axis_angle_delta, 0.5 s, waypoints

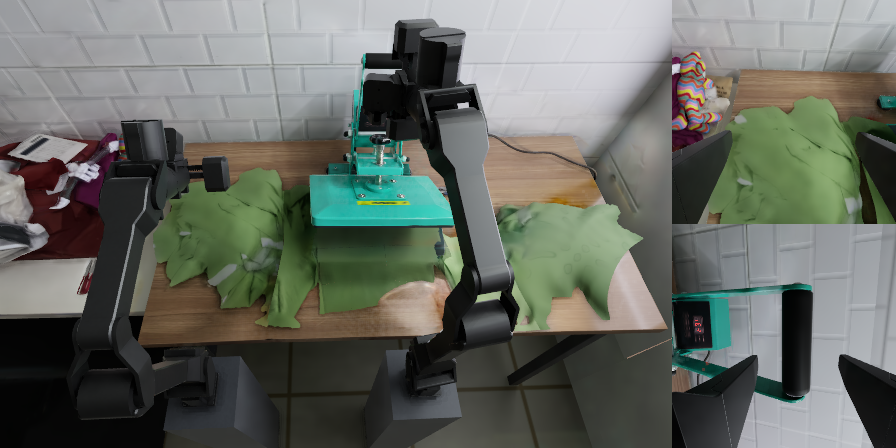R 419 -169 460, 95 15 -29, 30 -1 95, 57. L 353 229 293, 78 0 -63, 0 -100 1, 86. Camera -182 -36 895, 55 -3 -83, -4 -100 0

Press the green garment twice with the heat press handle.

right position: 2.6 0.2 -0.7; rotation: 0.11 -0.27 -0.96 0.2; gripper: 4.5
left position: 0.0 0.0 0.0; gripper: 8.6
